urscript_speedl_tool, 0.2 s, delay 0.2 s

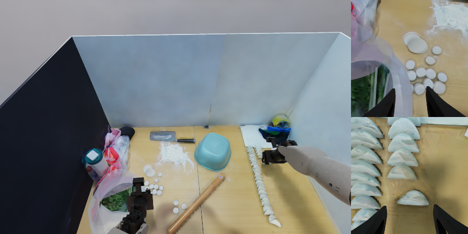R 518 881 491, -1 96 27, 100 0 2, 55. L -151 801 292, -7 64 76, 100 0 9, 35. Base. Camera 927, 0 73 68, 100 0 0

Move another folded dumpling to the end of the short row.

speedl(in_tool([-0.111, -0.011, -0.056, 0.02, 0.03, -0.20]), a=5) # right
rq_move(78) # right
speedl(in_tool([0.000, 0.000, 0.000, 0.00, 0.00, 0.00]), a=5) # left
rq_move(153) # left
set_base([0.000, 0.000, 0.00])
